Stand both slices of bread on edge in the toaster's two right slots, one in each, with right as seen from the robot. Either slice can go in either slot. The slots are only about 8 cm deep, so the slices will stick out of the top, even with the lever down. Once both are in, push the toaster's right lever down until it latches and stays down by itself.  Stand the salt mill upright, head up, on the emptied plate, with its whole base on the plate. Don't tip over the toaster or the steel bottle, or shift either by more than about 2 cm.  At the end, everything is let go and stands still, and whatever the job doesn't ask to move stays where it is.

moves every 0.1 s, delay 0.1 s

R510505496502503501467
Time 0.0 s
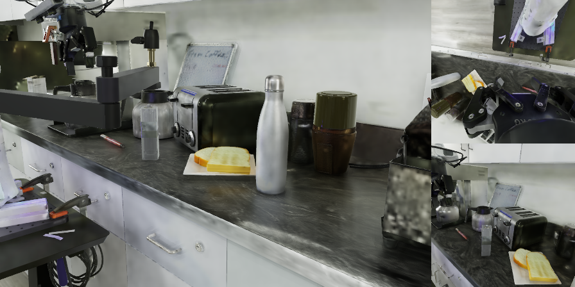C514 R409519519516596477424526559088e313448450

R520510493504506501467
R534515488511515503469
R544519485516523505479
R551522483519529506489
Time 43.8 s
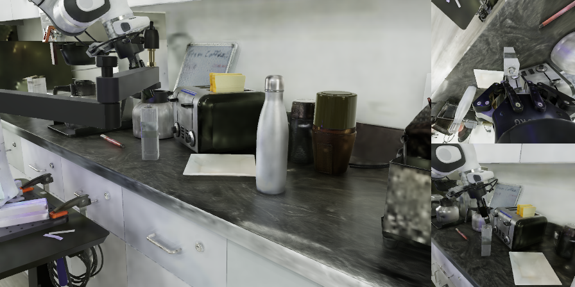C514 R454535527534594502494500600037e335431475

R501513499500500500532
R500523499500499500522
R499536498500499500513
R498546498
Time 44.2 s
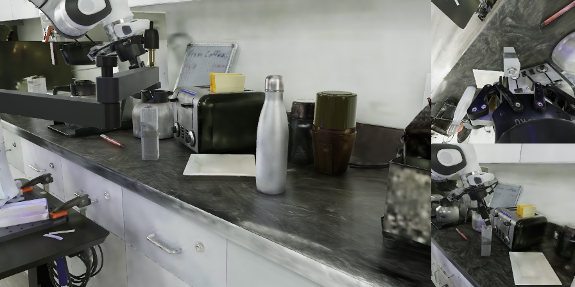C514 R454538528534594502493500600068e337430476

R498545497
R498541498
R498530499
R498522499
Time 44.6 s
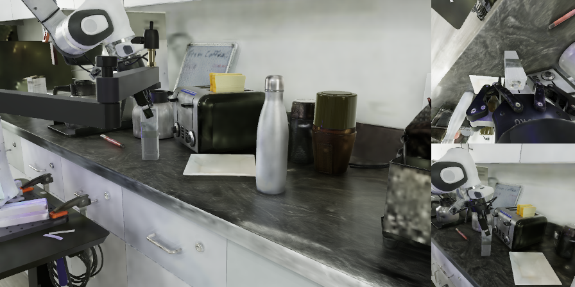C514 R455550527534594503493500600070e345429481

R497512499
R497506499
R497502499
R496501499
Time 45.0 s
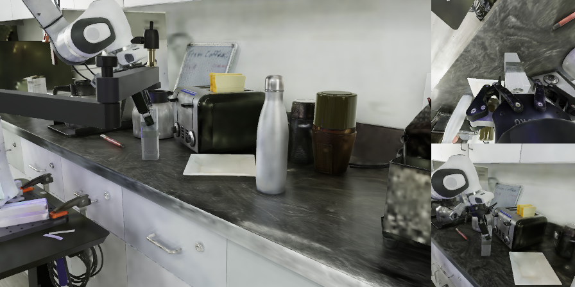C514 R455554527534594503493500600070e349428483

R496501499
R496501499
R497500499
R497500499
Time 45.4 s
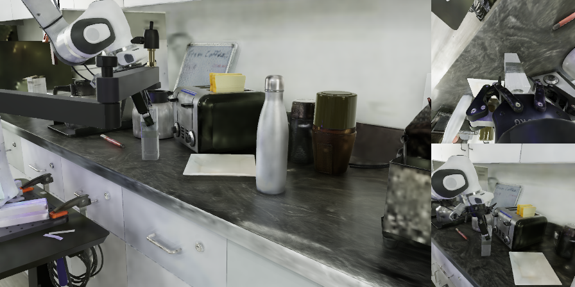C514 R455554527534594502493500600070e349428483

R498499499
R499498499
R499498499
R499498499
R499498499
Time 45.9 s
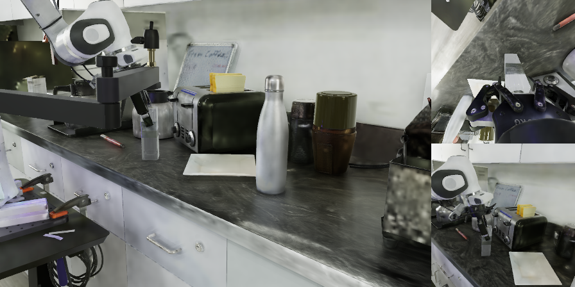C514 R454555527534594503493500600070e348428483

hold
hold
hold
hold
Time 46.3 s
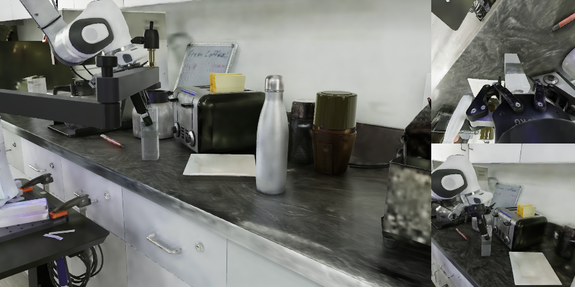C514 R454554527534594503493500600070e348428483

hold
hold
R500501500499499500460
R500502500499499500460
R500501500500499500460
